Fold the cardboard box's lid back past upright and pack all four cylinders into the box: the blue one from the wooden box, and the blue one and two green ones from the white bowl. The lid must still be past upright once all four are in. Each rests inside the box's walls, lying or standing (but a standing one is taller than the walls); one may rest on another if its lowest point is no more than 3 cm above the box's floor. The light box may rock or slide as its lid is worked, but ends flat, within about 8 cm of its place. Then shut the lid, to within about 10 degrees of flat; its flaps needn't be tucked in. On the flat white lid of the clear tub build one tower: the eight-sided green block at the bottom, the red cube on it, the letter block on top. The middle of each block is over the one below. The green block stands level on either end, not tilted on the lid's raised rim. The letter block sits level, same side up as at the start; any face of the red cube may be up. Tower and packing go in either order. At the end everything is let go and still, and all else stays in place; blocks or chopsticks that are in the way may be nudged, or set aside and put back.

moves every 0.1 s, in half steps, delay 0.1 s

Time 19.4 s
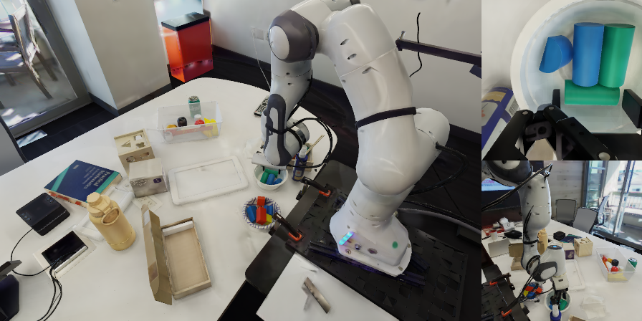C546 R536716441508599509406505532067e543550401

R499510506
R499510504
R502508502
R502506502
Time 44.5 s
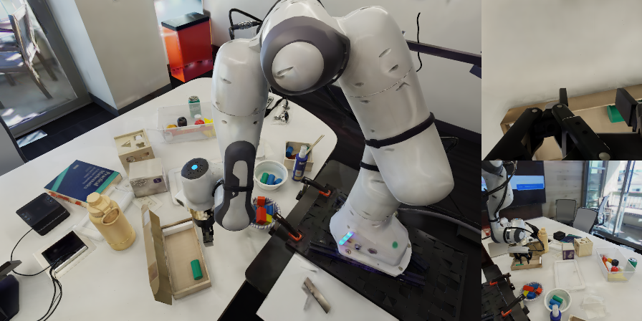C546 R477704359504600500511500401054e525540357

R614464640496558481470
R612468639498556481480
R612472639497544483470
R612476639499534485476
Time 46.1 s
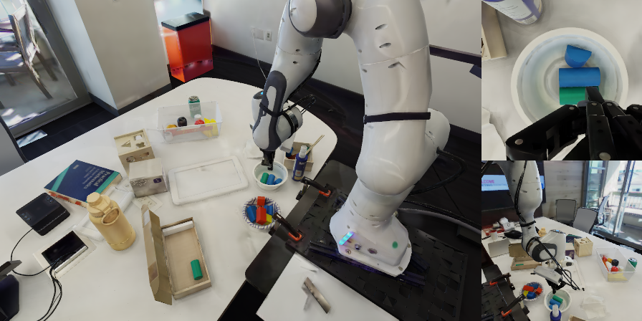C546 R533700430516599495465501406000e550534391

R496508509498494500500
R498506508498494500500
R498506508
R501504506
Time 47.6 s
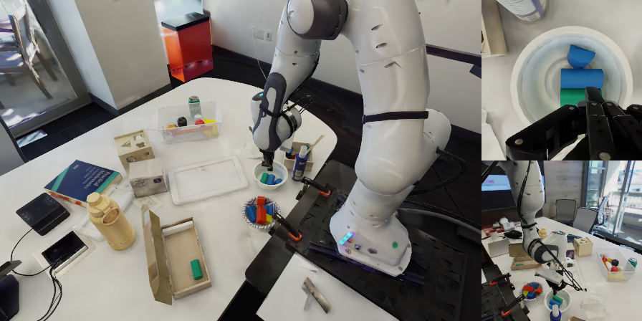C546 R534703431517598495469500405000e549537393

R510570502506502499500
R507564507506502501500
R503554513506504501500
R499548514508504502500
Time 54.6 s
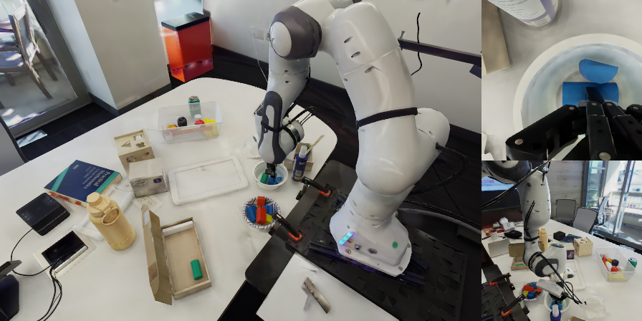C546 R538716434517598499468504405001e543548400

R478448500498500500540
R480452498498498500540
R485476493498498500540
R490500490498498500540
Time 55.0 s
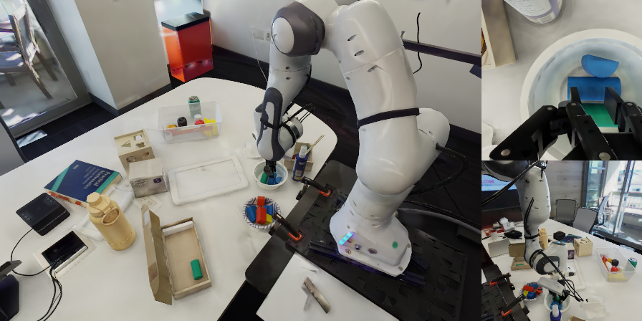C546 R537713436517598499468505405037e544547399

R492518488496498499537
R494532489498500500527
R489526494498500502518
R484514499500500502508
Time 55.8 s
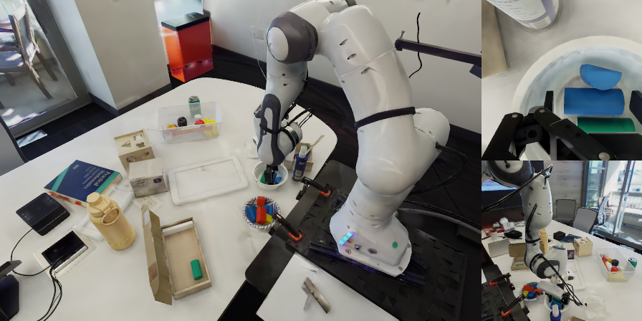C546 R539719434520598497469504405079e542551401

R482486500
R488488498
R495488497
R498490498
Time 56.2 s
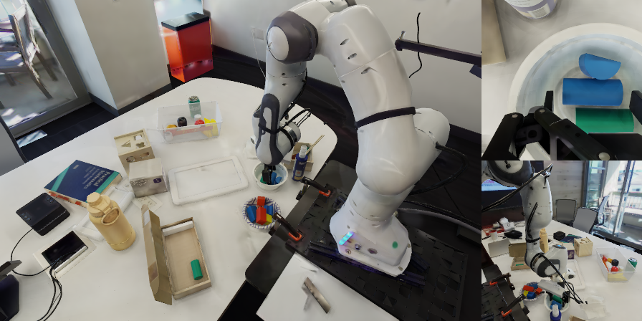C546 R536719434518598498469504405079e542551401

R503492496
R505494495
R506496493
R506498493
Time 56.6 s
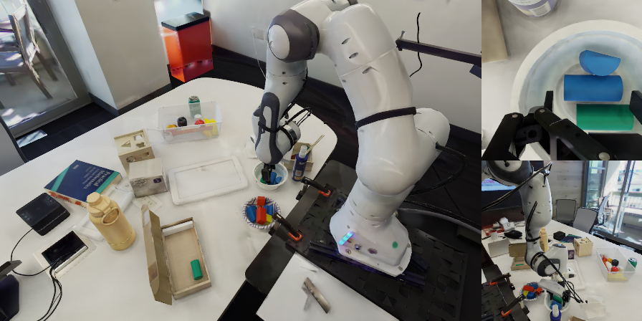C546 R536718435518598498468504405079e542550400

R503498495
hold
hold
hold
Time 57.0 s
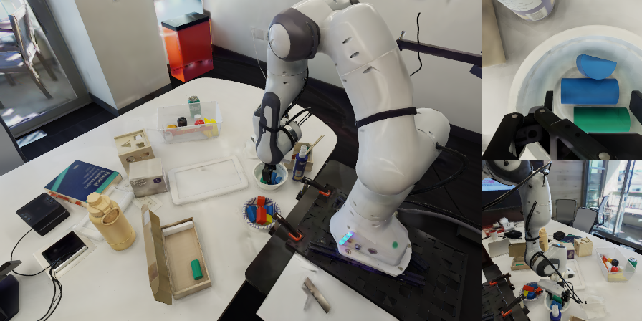C546 R536717434518598498468503405079e542550400

hold
R501502504509502498494
R503502507515506495494
R503502507515504495500
R501504504511502496500
R499506504509500498500
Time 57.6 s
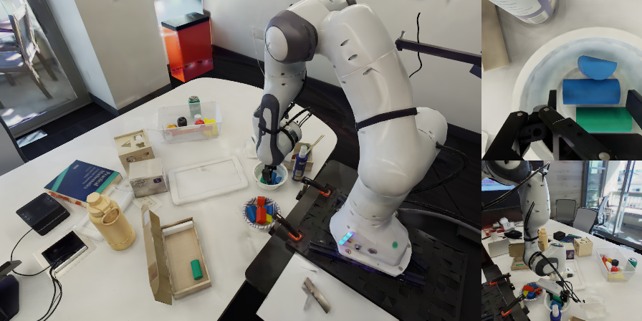C546 R537717434519598501465507406073e540549398

R502508509506500499500
R506508511
R504508511
R503510507
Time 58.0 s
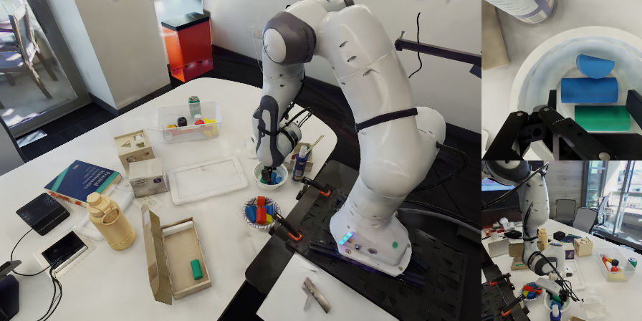C546 R537716434519598502465509407073e538549397

R500510502
R498508500
R498506502
R499502504
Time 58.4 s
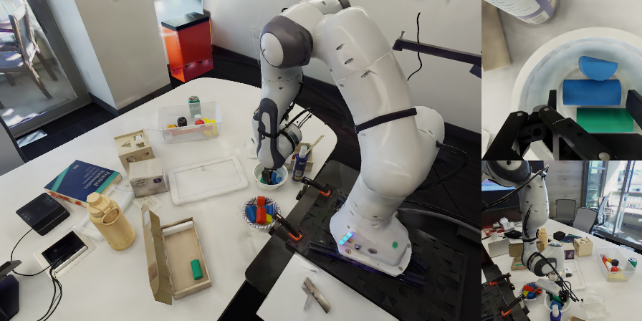C546 R537717434519598504466510407073e537551396

R499500506
R499500506
R499500504
hold
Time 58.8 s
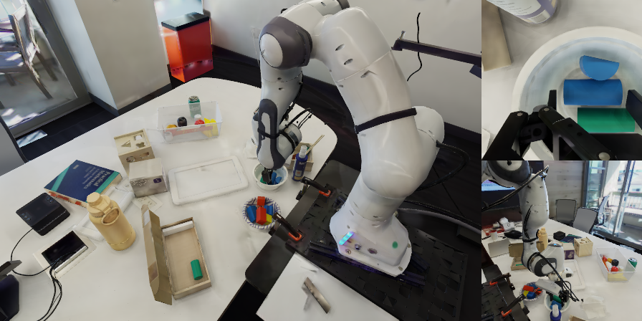C546 R537718434519598504466511407073e537551396

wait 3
R502506500
R502510502
R504514501
R506516501
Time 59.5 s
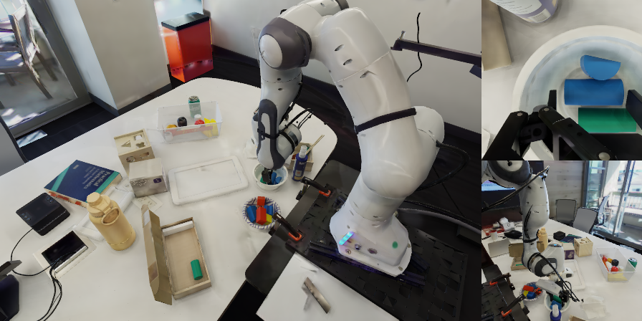C546 R537718435520598504466511407073e536551396

R504512501
R502508500
R500504502
hold
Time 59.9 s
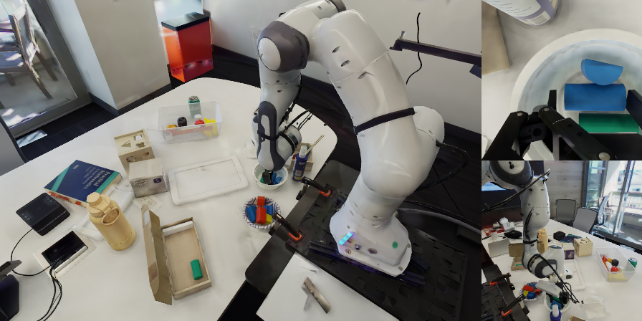C546 R538720435520598504466511407073e536553397

hold
hold
hold
hold
hold
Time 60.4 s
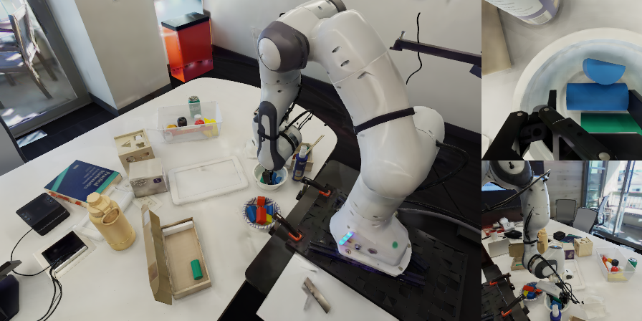C546 R538720435520598504465511407073e536553397

R497500495
R497500495
hold
hold
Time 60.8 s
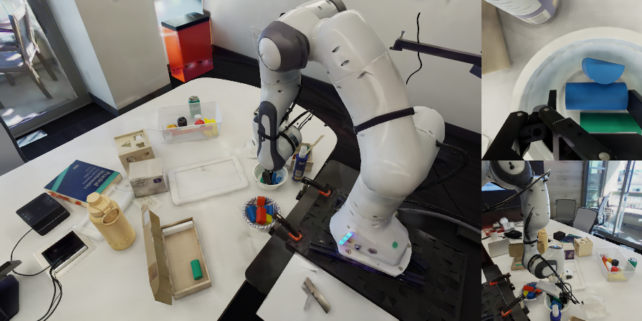C546 R537720435519598504465511407073e536553397

hold
hold
hold
R502500500498498500460
R502500500498498500460
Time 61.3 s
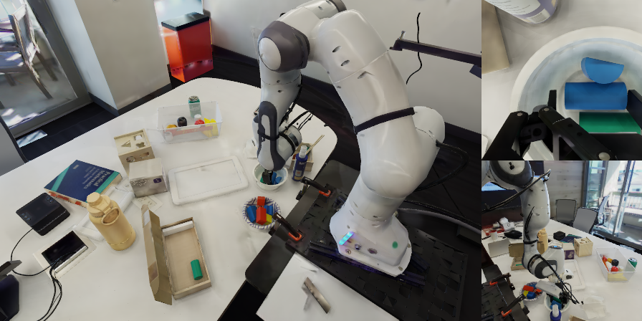C546 R537720435519598504465510407072e536553397

R502500500498498500460
R502498500500498498460
R502498500500500498460
R500498500500500498460
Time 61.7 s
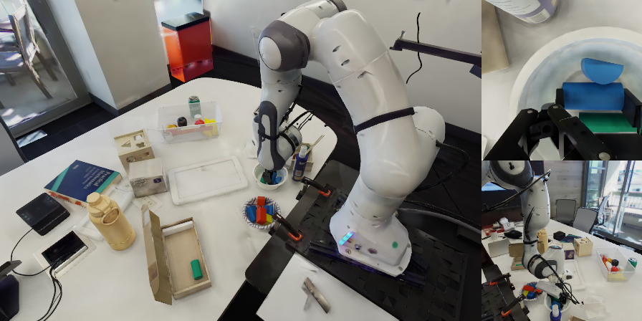C546 R537720435519598503466510407060e536553398

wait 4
R500488500
R498478500
R496464497
R497450495
R499432494
R502418490
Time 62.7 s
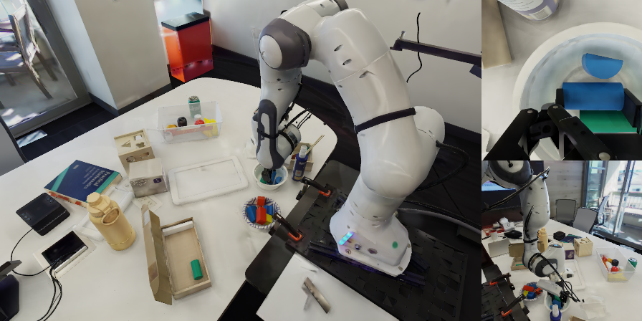C546 R536718435519598504466510407060e537551396

R505412487
R507412487
R507432485
R509454486
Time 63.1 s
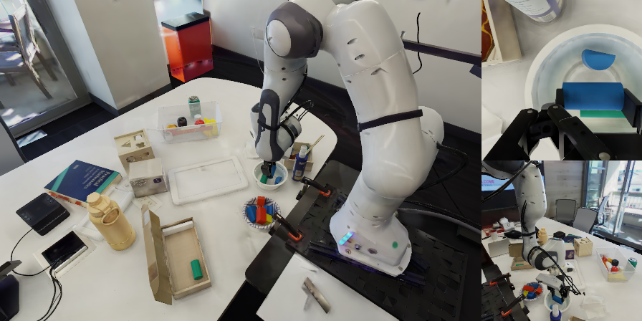C546 R536710436520598504465511407060e540544393

R509472486
R509484487
R508488489
R506488493
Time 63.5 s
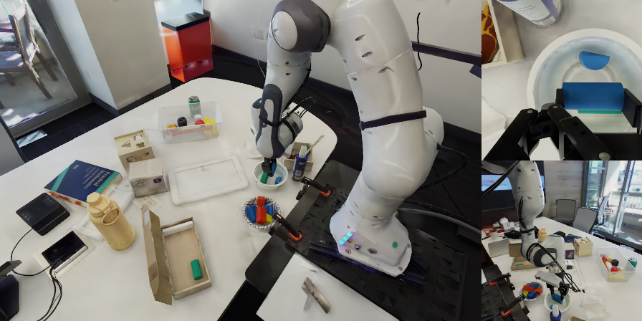C546 R536705435520598504465511407060e542540391

R505488495
R503488496
R500492498
R500496498
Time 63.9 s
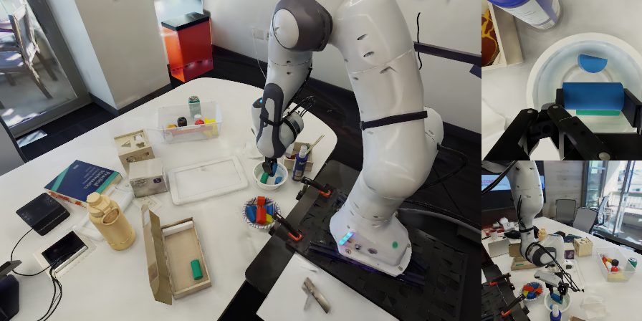C546 R537704434520598504466511407060e542539390

hold
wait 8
R486490481
R471476461
R444464423
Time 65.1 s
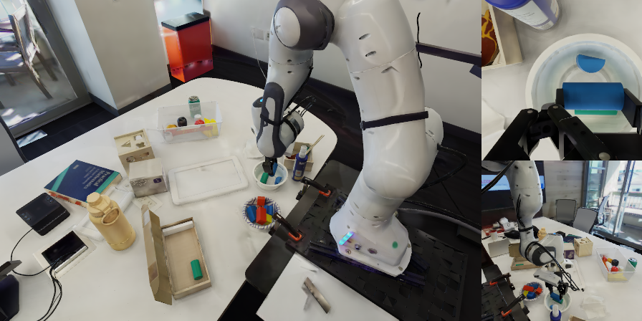C546 R536703433520598504466510406060e542538388

R424454391
R405454364497490505490
R398456349494476509490
R395464344489458514490
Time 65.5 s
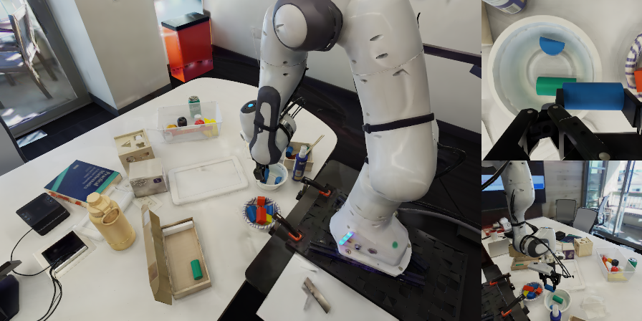C546 R525699419519598504472510404060e540534380

R397470344486444518490
R396480350487432522490
R394486358489424524490
R392496360491430523490
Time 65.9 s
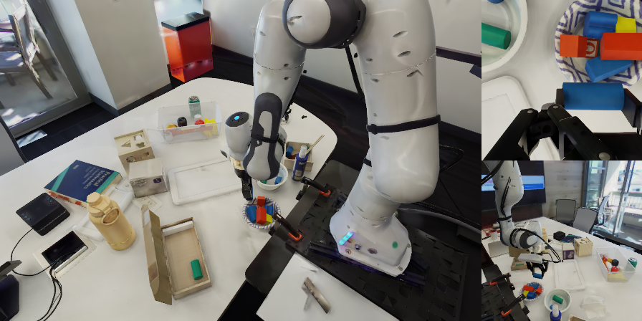C546 R508696395511599502501502400060e539530371

R386502356494436521490
R382510356495458515490
R376520356498476512490
R370532359498490508490
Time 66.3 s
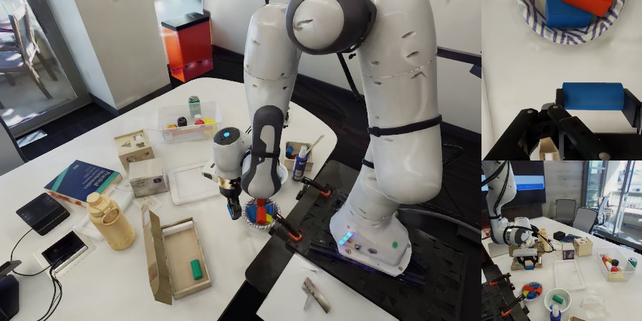C546 R493695374503600501532500405060e536530364

R368542359
R370550359
R369556361498508500490
R377558373498508500490
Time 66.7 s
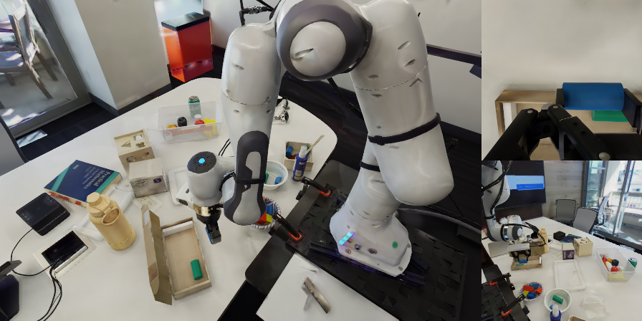C546 R476698353500600502537502407060e528535354

R385560385498508500490
R406560409498508500490
R423558429498510500490
R450546457498510500490
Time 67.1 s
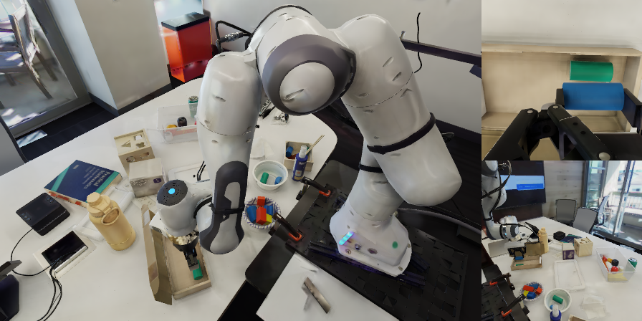C546 R461704336499600502537502407060e521543345

R468534477496510497490
R482522490496508497490
R487514493496508499490
R489510492496508499490
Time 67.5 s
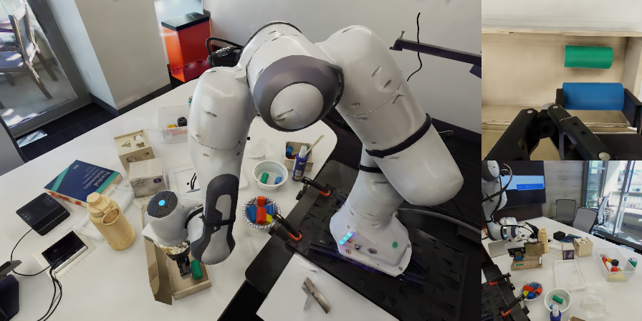C546 R457707333500600502537502407060e518548343

R493510493496508499490
R493510493496506499490
R495508493
R497506495
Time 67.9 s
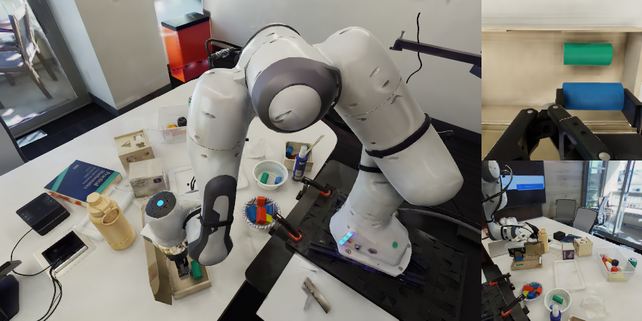C546 R456708333500600501535501406060e517549343

hold
hold
hold
hold
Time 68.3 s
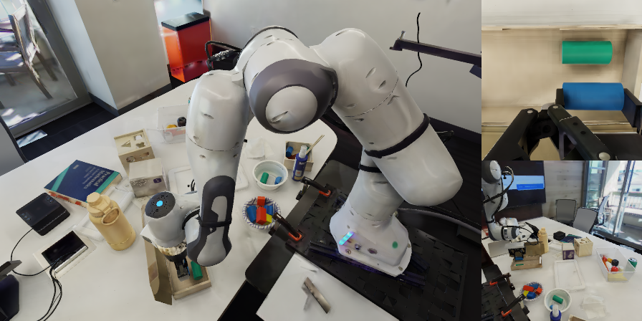C546 R456709332500600500534500406060e516550344

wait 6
R504522503
R504544503502498500490
R502560502
R497570504
R491568502
R489562502501498504490
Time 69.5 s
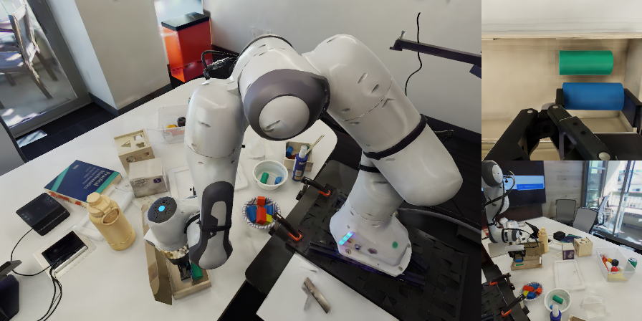C546 R458715332503600500534499406060e514554344

R487544502503496507490
R485528503503496507490
R485516503503496507490
R485508503503496507490
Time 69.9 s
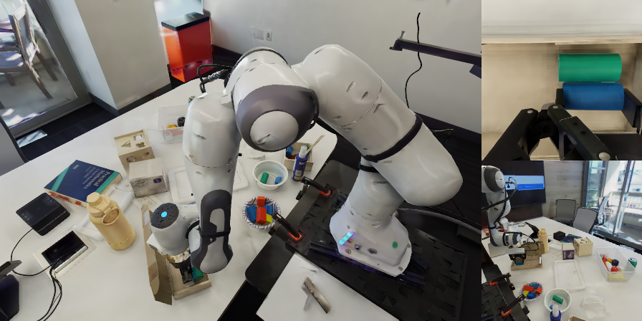C546 R458721332503600500534499406060e512558344

R487506503503496507490
R489508504503496507490
R491508502
R496508501
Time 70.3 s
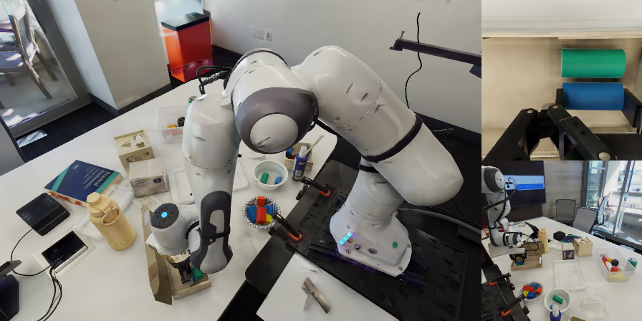C546 R457721332501600500534500406060e512559343

R498506500
hold
hold
hold
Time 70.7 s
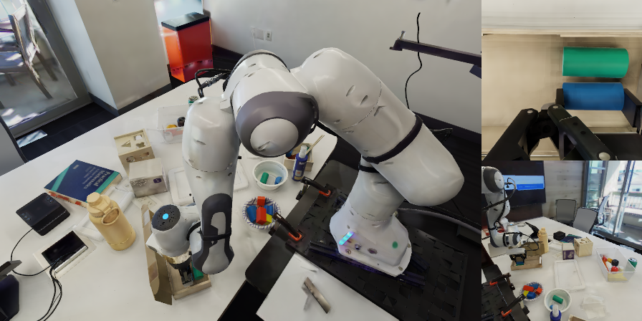C546 R457721332500600501536501407060e512559342

hold
hold
R500502500500502500514
hold
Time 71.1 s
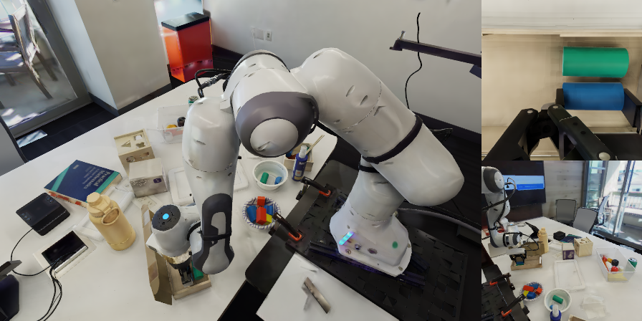C546 R457721332500600501535501406060e512560342

hold
R500502500500500498496
R500496500500500498489
R498490500500500500491
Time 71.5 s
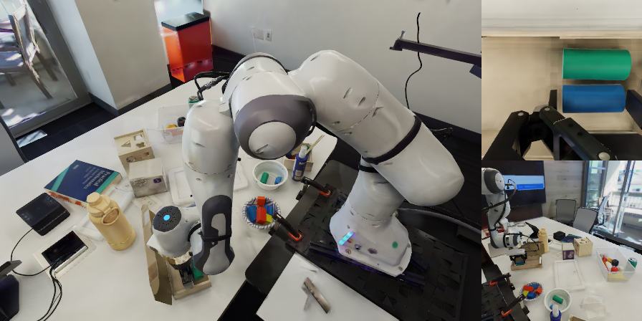C546 R457723332500600501535501406072e511561342

R500490500
R502490500
R504490501
R504492501
R504492501
R506492501
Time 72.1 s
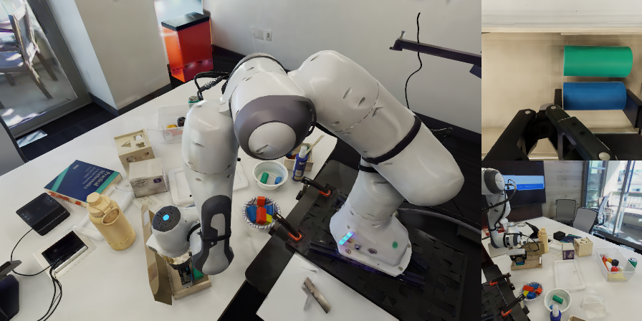C546 R456723332499600501535501406063e511561342

R506494501
R510476500
R514458501
R516434501
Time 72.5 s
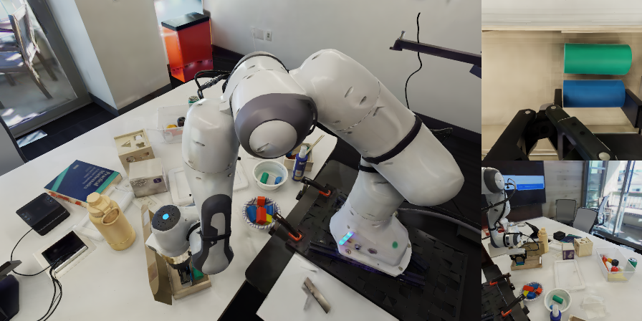C546 R456722332499600501535501406063e511560342

R516416501
R531416519498508498500
R546422536498514498500
R579440573498534500500
